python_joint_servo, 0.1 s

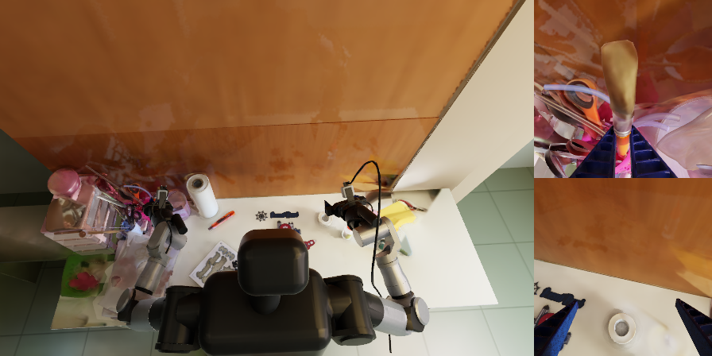R joints 0 -48 -13 -127 -50 60 -84, 448 -316 249, 80 21 -56, 26 -96 1, 103. L joints -13 46 -12 -96 -19 51 50, 525 487 183, 82 46 -34, 24 -82 -52, 15. Camera -114 -16 1353, 52 -1 -85, -4 -100 -2
right.servo_j([-0.002, -0.836, -0.228, -2.222, -0.872, 1.053, -1.473])
right.gripper.move(0.103)
left.servo_j([-0.220, 0.802, -0.207, -1.680, -0.324, 0.892, 0.872])
left.gripper.move(0.015)

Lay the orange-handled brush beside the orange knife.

left.servo_j([-0.229, 0.812, -0.204, -1.743, -0.293, 0.955, 0.902])
left.gripper.move(0.000)
